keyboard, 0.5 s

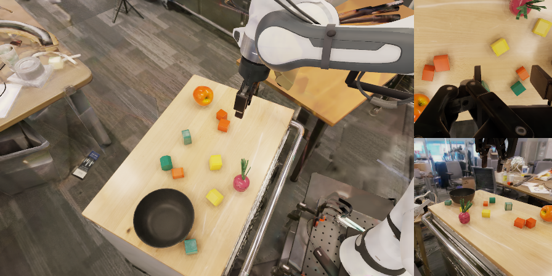R 99 571 511, -11 99 -11, -41 -14 -90, 61. Camera 815, 0 81 58, 100 0 0

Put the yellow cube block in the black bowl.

> a52 f92 s32 i5 q22 l3
